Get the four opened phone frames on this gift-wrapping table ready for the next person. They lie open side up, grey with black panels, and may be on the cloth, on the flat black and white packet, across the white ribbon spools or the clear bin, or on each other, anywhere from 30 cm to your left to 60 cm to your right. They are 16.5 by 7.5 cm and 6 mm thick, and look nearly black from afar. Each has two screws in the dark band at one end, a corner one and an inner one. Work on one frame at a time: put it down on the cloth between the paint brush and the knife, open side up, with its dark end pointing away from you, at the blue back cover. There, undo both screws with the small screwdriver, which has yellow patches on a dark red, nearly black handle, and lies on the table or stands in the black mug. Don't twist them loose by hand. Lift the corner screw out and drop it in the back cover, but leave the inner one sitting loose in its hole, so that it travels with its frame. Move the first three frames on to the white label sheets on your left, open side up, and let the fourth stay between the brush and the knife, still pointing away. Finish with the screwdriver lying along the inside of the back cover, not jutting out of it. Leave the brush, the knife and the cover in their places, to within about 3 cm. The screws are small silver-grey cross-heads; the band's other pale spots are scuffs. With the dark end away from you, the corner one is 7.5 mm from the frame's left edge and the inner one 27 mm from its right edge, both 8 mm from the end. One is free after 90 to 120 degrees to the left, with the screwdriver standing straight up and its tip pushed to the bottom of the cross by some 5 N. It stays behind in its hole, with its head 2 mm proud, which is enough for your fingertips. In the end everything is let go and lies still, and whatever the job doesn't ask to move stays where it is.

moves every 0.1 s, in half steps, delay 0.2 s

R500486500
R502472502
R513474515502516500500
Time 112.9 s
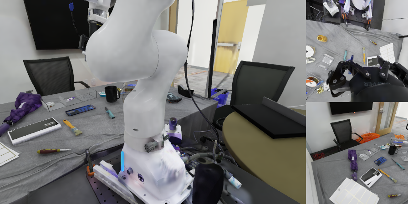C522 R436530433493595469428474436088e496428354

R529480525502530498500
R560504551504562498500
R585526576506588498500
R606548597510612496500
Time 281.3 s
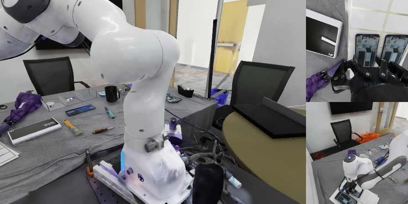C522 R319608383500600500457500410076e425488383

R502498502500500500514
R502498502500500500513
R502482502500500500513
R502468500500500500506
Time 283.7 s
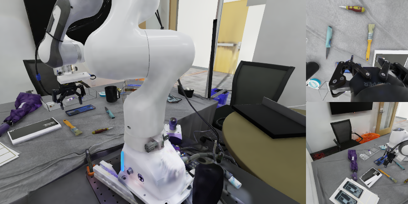C522 R402586442501600497431499428088e473444392

R664476586506514502500
R662478588506516502500
R660482589506516502500
R658484589504516502500
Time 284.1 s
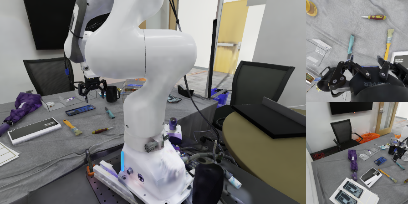C522 R427583458501600498424500435088e482441390

R656488589504514502500
R652492595504514502500
R650494599502514502500
R648500601500514502500
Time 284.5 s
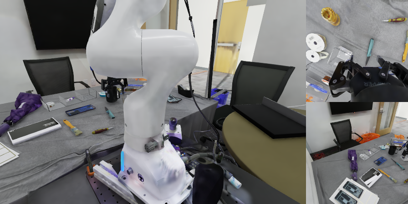C522 R453582473501600500418500442088e489441391

R645506603500514502500e538532546
R645512607498514504500e537540556
R645514609498514502500
R645516611498514502500
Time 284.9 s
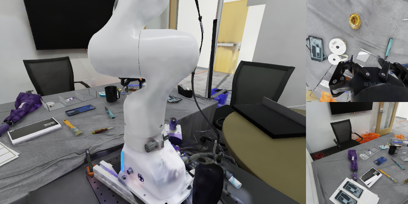C522 R477580487501600501414501450088e496443395

R645516615498514502500
R647518615498514504500
R649520617498516504500
R649522619498516504500
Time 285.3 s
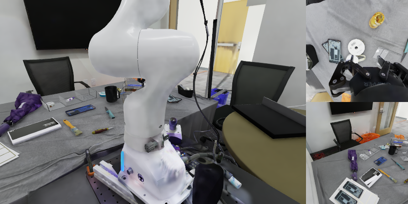C522 R501579503501600501410501457088e502450403

R637524612498514502500
R625526606500512502500
R592554584500510502500
R565578565500506502500
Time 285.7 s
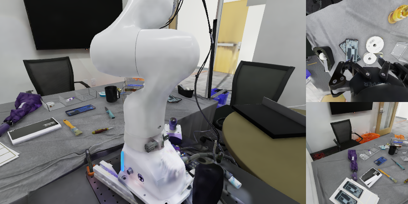C522 R523579517501600500406501465088e508460411

R536602542
R517612527
R507594518
R507572516
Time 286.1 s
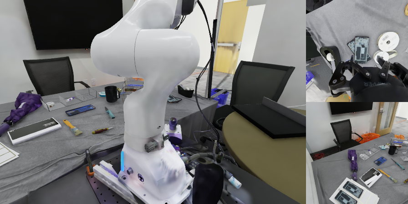C522 R530589523500600499405500467088e512470417

R507544516
R507524516
R505514514
R505512512
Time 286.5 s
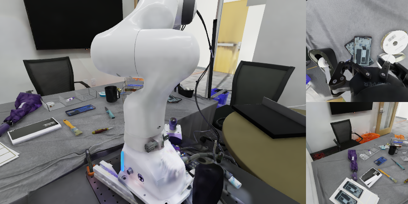C522 R530596524500600498405499468088e513476420

R506514508
R504516506
R504516506
R504512504
